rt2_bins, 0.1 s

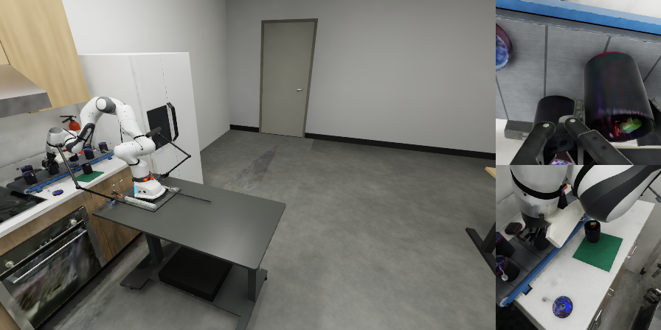R 637 203 290, 50 8 -86, -18 98 -2, 62. Camera -1264 1089 1081, 33 -83 -45, -93 -37 0

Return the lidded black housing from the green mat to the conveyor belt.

0 128 128 129 128 128 128 186
